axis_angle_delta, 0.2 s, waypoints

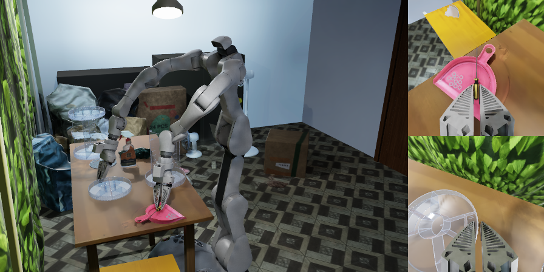R 545 -139 24, 39 14 -91, 33 -94 0, 16. L 330 287 30, 25 29 -92, 75 -66 0, 15. Base. Camera 770 1783 957, -39 -86 -34, -91 41 0

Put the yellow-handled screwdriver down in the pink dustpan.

right position: 0.0 0.0 0.0; rotation: 0.24 0.32 -0.92 0.1; gripper: 1.8
left position: 0.0 0.2 0.0; rotation: 0.30 -0.02 0.95 0.3; gripper: 3.1
base: 0.0 0.0 0.0
